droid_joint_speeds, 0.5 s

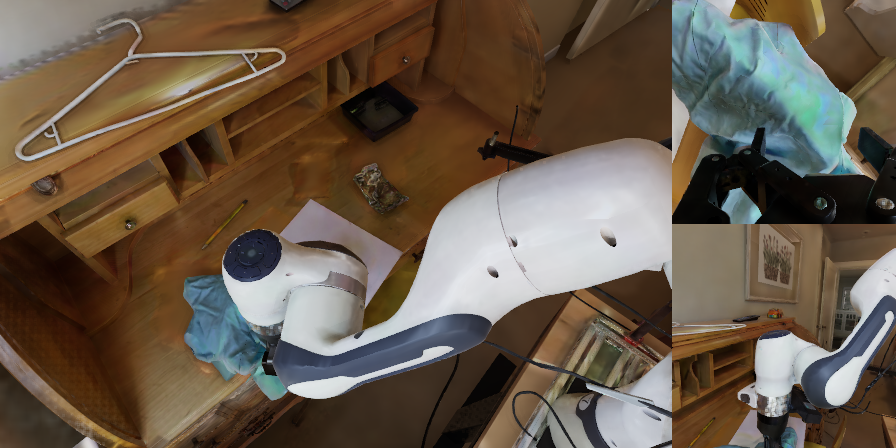R joints 8 19 20 -119 -9 137 -2, 520 276 297, 1 0 -100, -60 80 0, 81. Camera 308 364 1054, 35 -38 -86, -74 -67 0

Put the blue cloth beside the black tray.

[0.01, 0.03, -0.01, -0.01, -0.02, 0.04, 0.03, 0.51]
